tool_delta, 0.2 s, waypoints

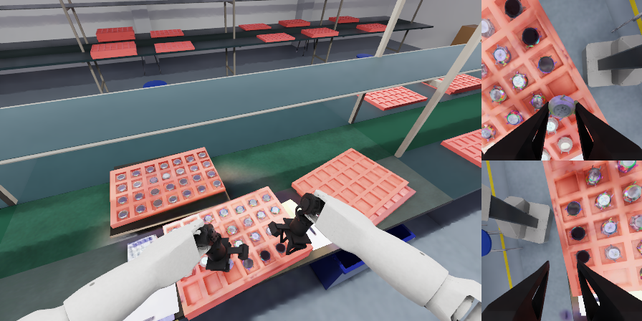R 171 751 364, -32 92 -21, -22 14 96, 46. L -39 788 318, 32 95 -1, -9 2 -100, 42. Base. Camera 948, 1 68 74, 100 -1 0

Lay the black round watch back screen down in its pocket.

R475500490495477485499 L507505511498482500490
